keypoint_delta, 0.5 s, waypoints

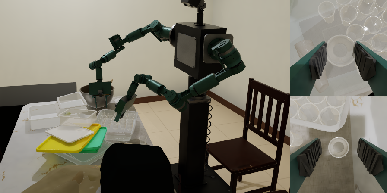R -301 811 2032, 8 90 -43, -99 1 -16, 58. L -161 788 1773, -40 90 17, 41 1 91, 40. Camera 888, 0 34 94, 100 0 0

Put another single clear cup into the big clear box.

R500500500504500501496500499 L499505500500501496504501504
